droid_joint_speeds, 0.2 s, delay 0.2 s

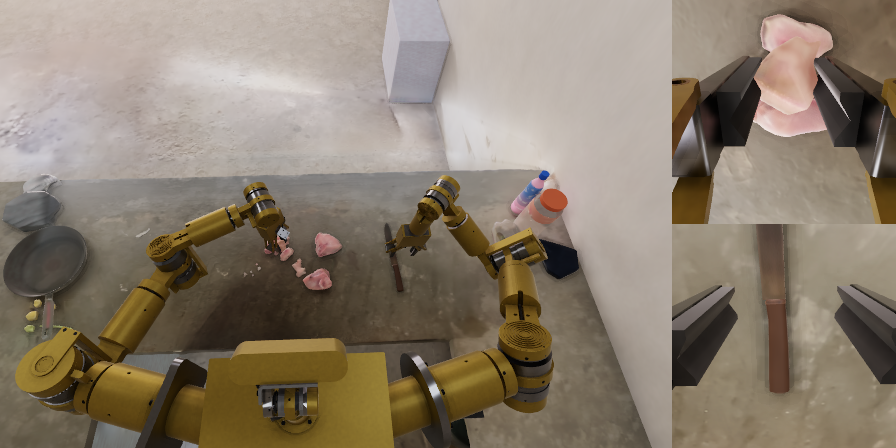R joints -39 55 61 -100 51 122 46, 454 -316 92, 15 1 -99, 4 -100 0, 61. L joints 9 94 -13 -49 -70 90 53, 510 102 73, 10 -6 -99, -86 49 -11, 31. Camera -106 -49 1265, 50 -3 -86, -4 -100 2

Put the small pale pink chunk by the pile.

[-0.02, 0.02, -0.02, 0.10, 0.01, -0.02, -0.07, 0.34, 0.05, 0.00, 0.04, 0.06, 0.02, -0.09, 0.05, 0.74]
